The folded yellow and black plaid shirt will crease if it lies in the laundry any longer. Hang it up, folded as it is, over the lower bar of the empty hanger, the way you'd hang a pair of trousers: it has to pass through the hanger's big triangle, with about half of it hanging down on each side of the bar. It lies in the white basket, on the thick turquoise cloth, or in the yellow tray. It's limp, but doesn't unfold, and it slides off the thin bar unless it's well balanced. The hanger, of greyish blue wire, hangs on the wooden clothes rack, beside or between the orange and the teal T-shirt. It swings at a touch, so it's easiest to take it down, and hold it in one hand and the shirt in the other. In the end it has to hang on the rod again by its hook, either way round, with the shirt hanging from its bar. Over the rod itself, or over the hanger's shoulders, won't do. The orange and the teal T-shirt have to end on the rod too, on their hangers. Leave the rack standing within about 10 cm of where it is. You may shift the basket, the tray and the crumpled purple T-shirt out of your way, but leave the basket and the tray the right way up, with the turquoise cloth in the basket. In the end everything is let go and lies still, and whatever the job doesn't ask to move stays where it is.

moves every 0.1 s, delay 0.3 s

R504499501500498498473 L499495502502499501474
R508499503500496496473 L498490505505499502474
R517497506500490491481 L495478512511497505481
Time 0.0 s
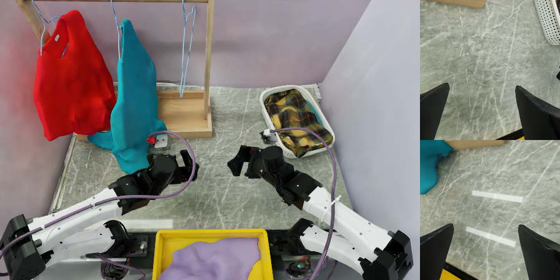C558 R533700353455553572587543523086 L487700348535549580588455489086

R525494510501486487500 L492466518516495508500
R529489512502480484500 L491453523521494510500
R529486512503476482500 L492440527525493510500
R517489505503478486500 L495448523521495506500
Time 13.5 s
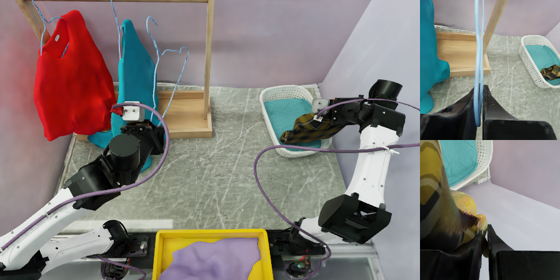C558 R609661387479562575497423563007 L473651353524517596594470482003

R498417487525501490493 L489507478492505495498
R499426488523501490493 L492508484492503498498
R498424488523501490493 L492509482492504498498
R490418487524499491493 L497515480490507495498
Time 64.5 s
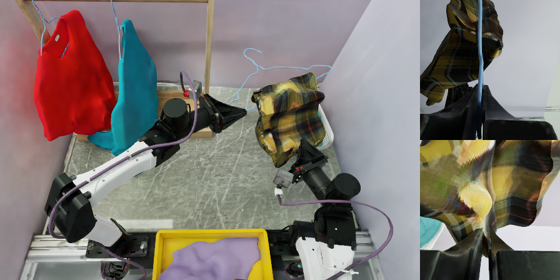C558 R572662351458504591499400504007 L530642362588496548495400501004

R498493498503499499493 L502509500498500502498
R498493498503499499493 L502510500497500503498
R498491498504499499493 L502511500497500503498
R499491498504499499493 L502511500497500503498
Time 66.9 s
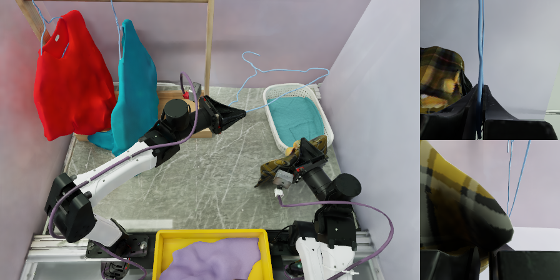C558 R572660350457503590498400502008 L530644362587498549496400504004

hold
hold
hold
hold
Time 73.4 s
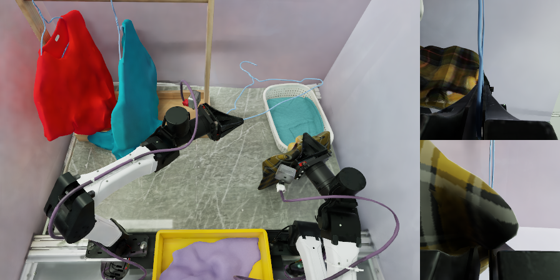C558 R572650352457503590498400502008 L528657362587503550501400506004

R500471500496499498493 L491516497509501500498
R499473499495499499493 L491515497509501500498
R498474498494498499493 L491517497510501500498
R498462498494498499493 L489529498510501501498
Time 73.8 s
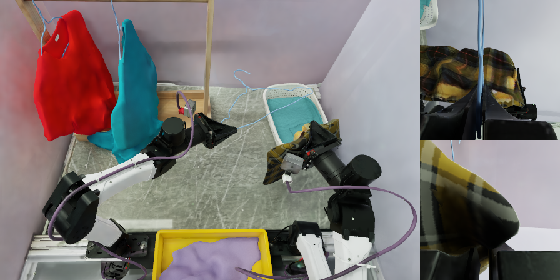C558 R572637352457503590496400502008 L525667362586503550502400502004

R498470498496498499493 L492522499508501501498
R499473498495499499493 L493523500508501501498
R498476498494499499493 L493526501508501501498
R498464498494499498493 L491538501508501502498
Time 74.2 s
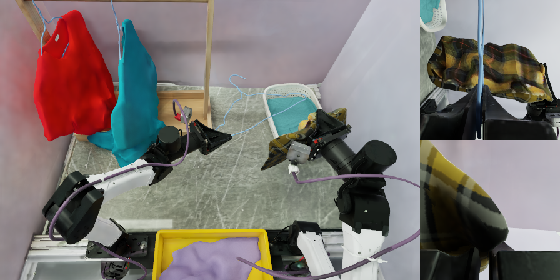C558 R572625353457505590495400504008 L521674361586501551503400497004

R499473499495499498493 L494531502506501503498
R499477501494499498493 L494529501507501502498
R497480502492499499493 L493525499508501501498
R496480501493499499493 L493523500508501501498
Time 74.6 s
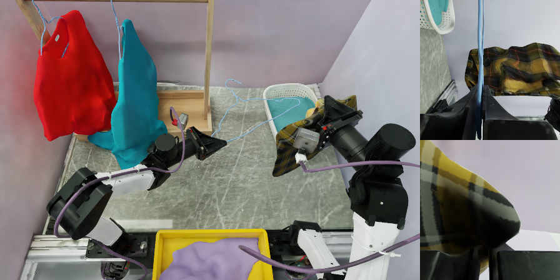C558 R573613354457507590494400505008 L519685360586502551505400494004

R494481505495499499493 L494524500506501502498
R494492510493500499493 L496516501506501501498
R492498516493501499493 L498508500506501500498
R490497517495501499493 L499507501504501501498
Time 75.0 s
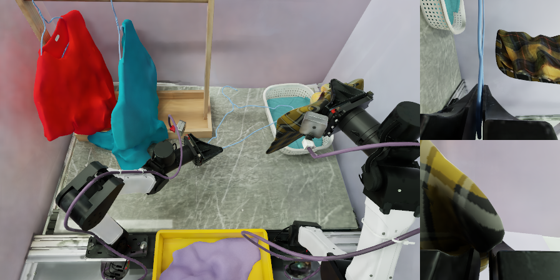C558 R571605356455510589493401508008 L517692360586501551507401491004

R490501521496502499493 L500504501503501501498
R490501525496503499493 L500504501503501501498
R490498528497503499493 L500505501
R490496527498503499493 L500506501
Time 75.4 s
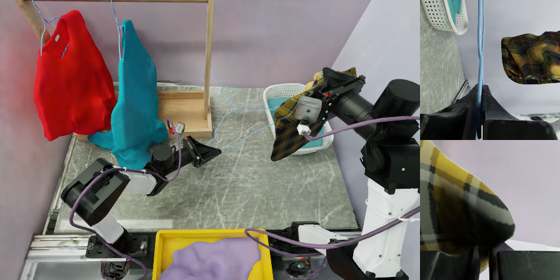C558 R567604363452515587492401513008 L516693360586498551506401487004

R494494518499503500493 L500507501
R495493513 L500504500
R496491509 L500502500
R495491508
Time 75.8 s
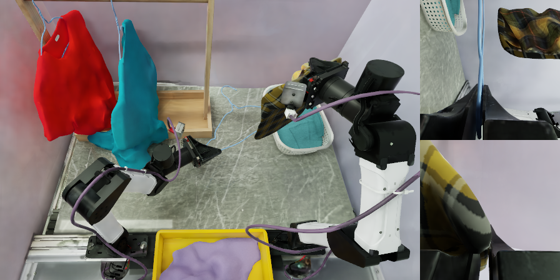C558 R562605373453520586489402517008 L516694360586498551506401485004

R496492506
R497492505
R497490504
R497489503502501502493
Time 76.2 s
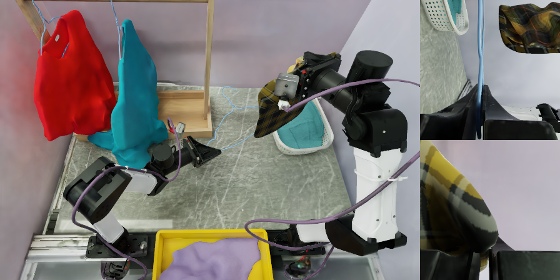C558 R560606377454521586488402518008 L516694360586498550507401485004

R496489504
R496490505
R496491504
R498492501
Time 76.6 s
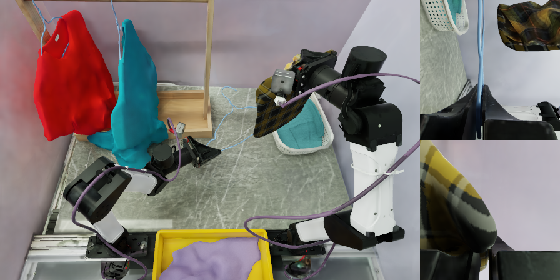C558 R559605380455521586488402518008 L516694360586498550507401485004

R499491498
R500491496
R500491495
R500491495
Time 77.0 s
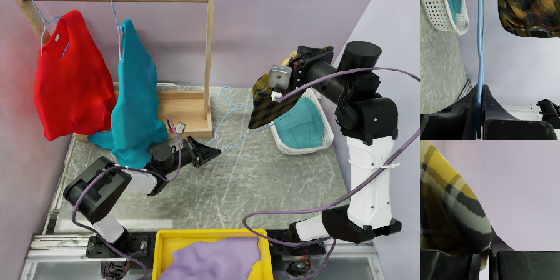C558 R558605382455522586488402518008 L516694360586498550507401485004

R500491495
R500492496
R500494497
R501498499
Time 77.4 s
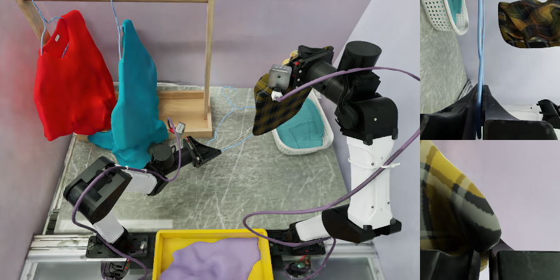C558 R558604381455521587489402518008 L516694360586498550507401485004

hold
hold
hold
hold
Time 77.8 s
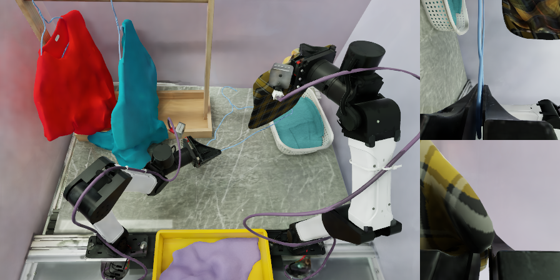C558 R558603381455519587490402517008 L516694360586498550507401485004

hold
hold
hold
hold
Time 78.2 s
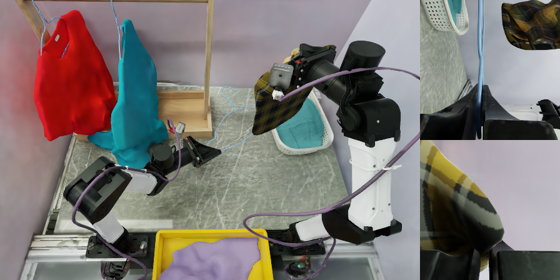C558 R558603381455519587490402517008 L516694360586498550507401485004

hold
hold
hold
hold
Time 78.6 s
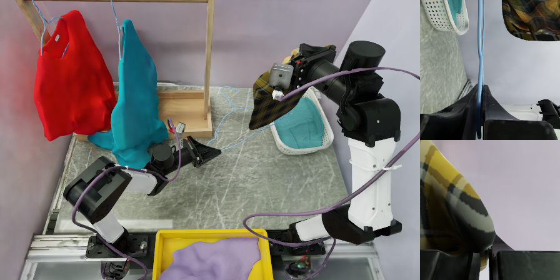C558 R558603381455519587490402517008 L516694360586498550507401485004

hold
hold
hold
hold
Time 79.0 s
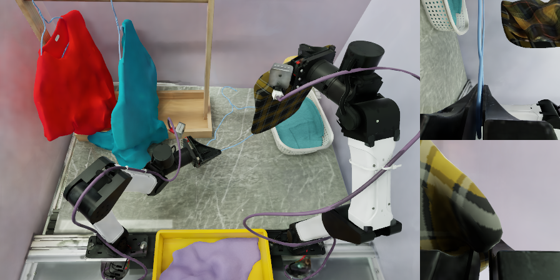C558 R558603381455520587490402517008 L516694360586498550507401485004

hold
hold
hold
hold
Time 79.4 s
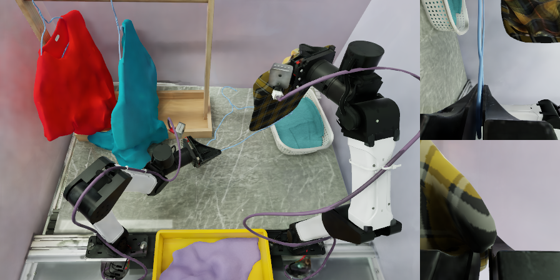C558 R558603381455520587490402517008 L516694360586498550507401485004

hold
hold
hold
hold
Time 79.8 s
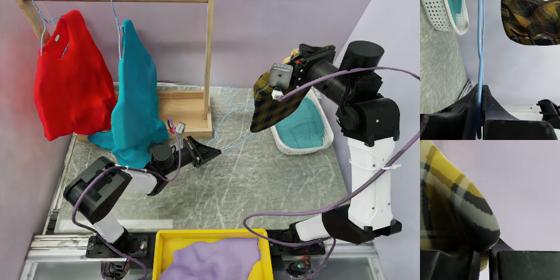C558 R558603381455520587490402517008 L516694360586498550507401485004

hold
hold
hold
hold
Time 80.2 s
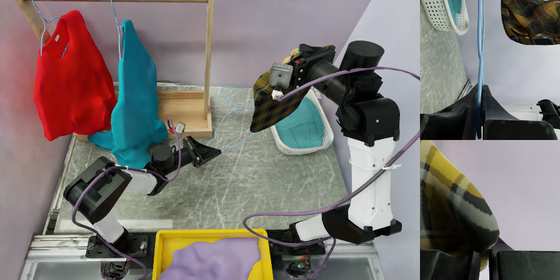C558 R558603381455520587490402517008 L516694360586498550507401485004

hold
hold
hold
hold
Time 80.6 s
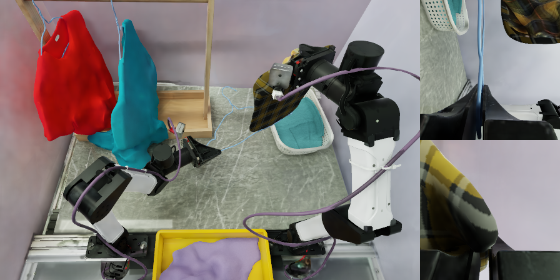C558 R558603381455520587490402517008 L516694360586498550507401485004

hold
hold
hold
hold
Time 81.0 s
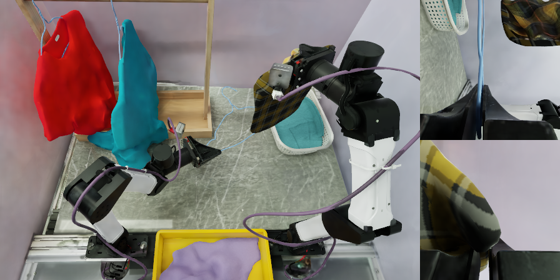C558 R558603381455520587490402517008 L516694360586498550507401485004

hold
hold
hold
hold
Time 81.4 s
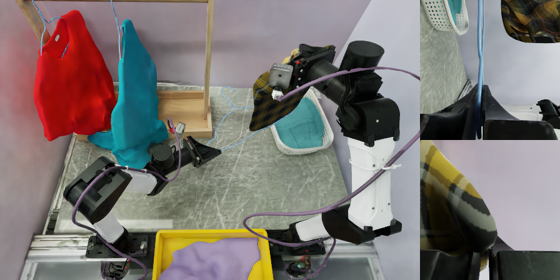C558 R558603381455520587490402517008 L516694360586498550507401485004

hold
hold
hold
hold
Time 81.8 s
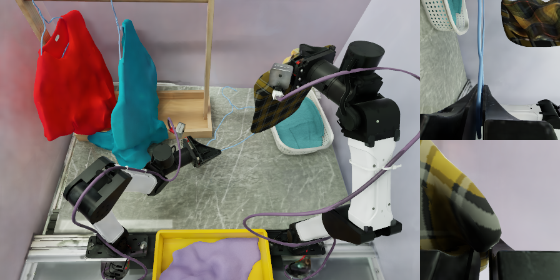C558 R558603381455519587490402517008 L516694360586498550507401485004

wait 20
L509499499498500499498
L517499498496500497498
L532497497492501495498
L544492496491501493498
L546484499492500491498
L544475501492498491498
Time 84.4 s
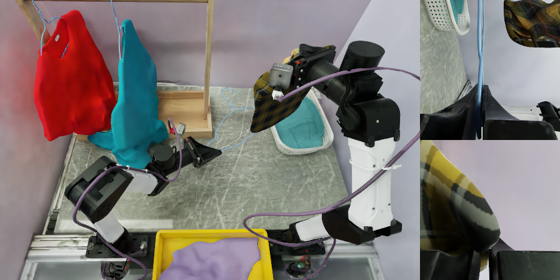C558 R558603381455519587490402517008 L518697359586501551507401490004

L542472503491497491498
L530475504493497493498
L520467504495498495498
L510462504497498498498
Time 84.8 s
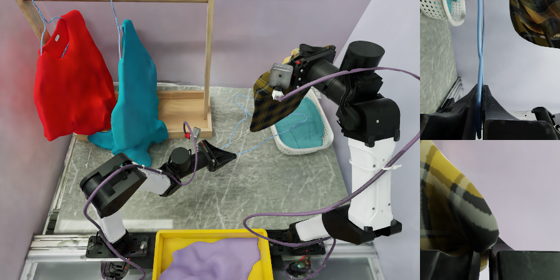C558 R558603381455519587490402517008 L532694357587500549501400499004

L506461504498498498498
R500507500499500499493 L503444501501499496498
R500514500 L500436500502499496498
R500516500 L500441500502500497498
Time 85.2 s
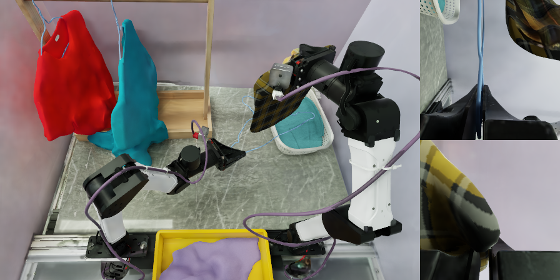C558 R558603381455519587490402517008 L537690358586503550500400505004

R500517498 L498439499502500497498
R500516498504500501493 L496441499
R500517498504500501493 L495444499
R503518494505500501493 L492440500
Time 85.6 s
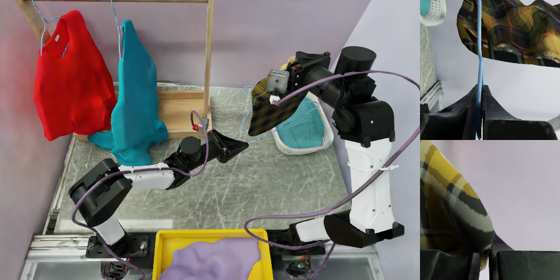C558 R558611381455525586489403522008 L537676358586499551497400503004

R505517491505500501493 L491437500
R505511492505500501493 L492449498
R511504483505500501493 L493459497
R516501475505500501493 L494468497501502499498
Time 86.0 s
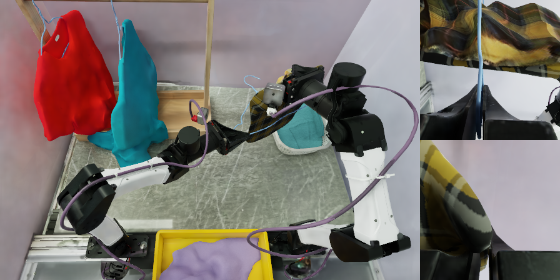C558 R558622379455526586488403523008 L536664360585500552497400504004

R516504472504500501493 L494471498501502499498
R515510467504499501493 L493468498503502497498
R513514467504498501493 L492464498504502496498
R512521472502498501493 L492463499504502496498
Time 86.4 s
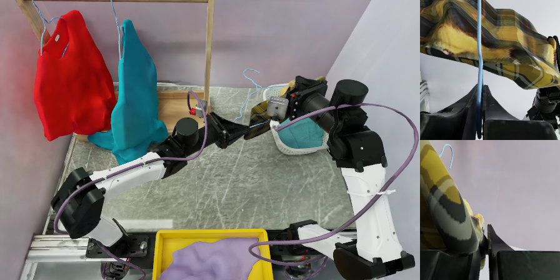C558 R564625373457523587490403521008 L535659360586503551500400506004

R510526475503498501493 L490458500504501495498
R507530477504498502493 L489455502505500494498
R505533480504498502493 L488455502505499494498
R503531484504498502493 L488453502506499493498
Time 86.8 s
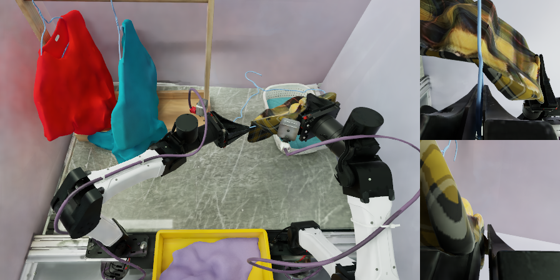C558 R569629362458518589492402516008 L534659360588505548502400508004

R501526490504497502493 L488451501507499492498
R499525495502497502493 L488449501508499492498
R499524498500497503493 L488449502508498491498
R498519500499498502493 L489449501508498491498
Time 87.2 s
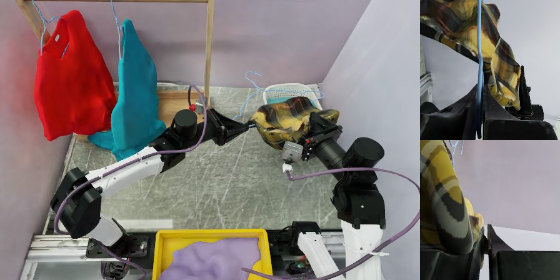C558 R572638354459509591493400507007 L534659361588508546504401510004

R498518501498498503493 L489448501509498491498
R498517502497499503493 L489448501509498491498
R498520503497499503493 L489447502509497490498
R498522503496499503493 L489447501509497490498
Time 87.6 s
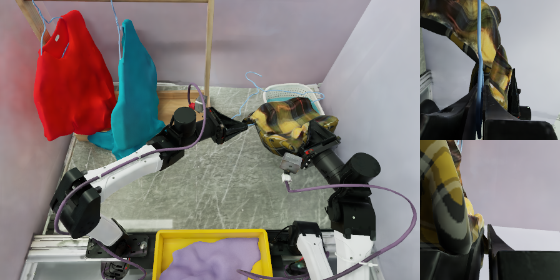C558 R572641352458504590494400501007 L533658361589510545505401511004

R499522503496500503493 L489447501509497490498
R499520503496500504493 L489447501510497490498
R498519504496500504493 L489446501510498490498
R499517504495499503493 L489446500510498490498
